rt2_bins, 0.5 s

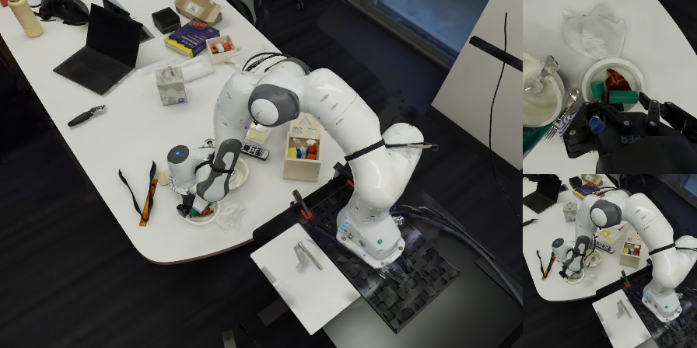R 452 369 34, -1 -1 -100, -34 94 -1, 77. Camera -230 566 1274, 44 -33 -83, -59 -80 0

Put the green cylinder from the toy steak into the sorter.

0 128 128 128 127 129 128 150
